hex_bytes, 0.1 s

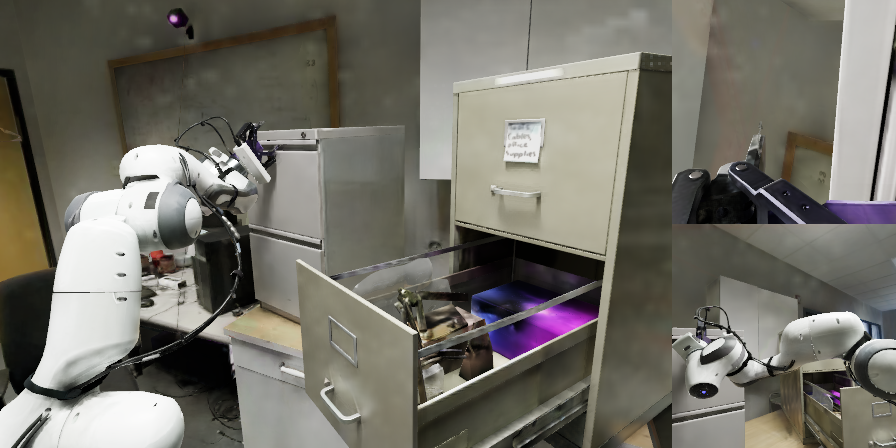R -208 -1 1274, 56 -58 59, 39 81 43, 83. Camera 674, -1 23 97, 100 4 0

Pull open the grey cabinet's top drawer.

7FB802803800800800003
